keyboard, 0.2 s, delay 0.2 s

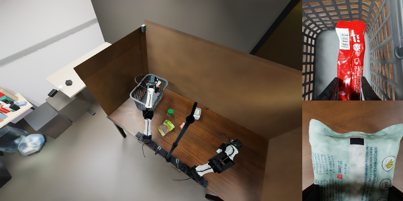R 704 1197 234, 23 97 11, 63 -6 -78, 67. L 46 981 822, 22 83 52, 82 13 -55, 25. Camera 1274, 0 82 57, 100 0 0

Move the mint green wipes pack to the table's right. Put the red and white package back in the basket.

R> a1 f4 w1 x4 L> f55 w14 k2 x4
